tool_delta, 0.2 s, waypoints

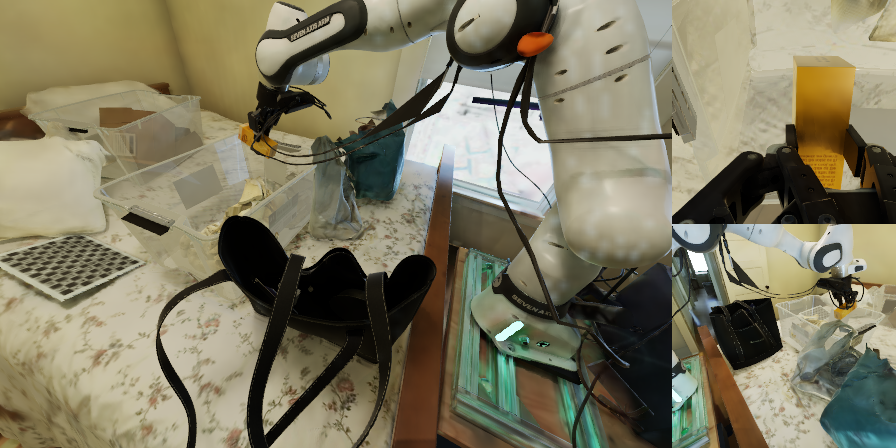R -222 288 796, -34 93 15, -45 -1 -89, 37. Camera 603, 4 62 78, 100 -6 0

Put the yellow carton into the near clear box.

R505499573501505498463
